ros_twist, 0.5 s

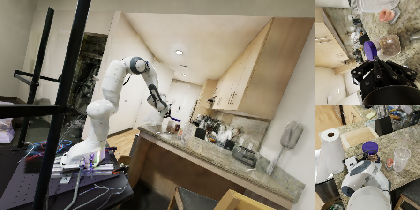R 683 33 174, 90 -18 -39, -35 23 -91, 0. Camera -208 -668 344, 68 73 -8, 71 -63 30

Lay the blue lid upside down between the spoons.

twist: {linear: {x: 0.008, y: 0.010, z: -0.020}, angular: {x: -0.24, y: -0.17, z: -0.07}}
gripper: {position: 0.031}
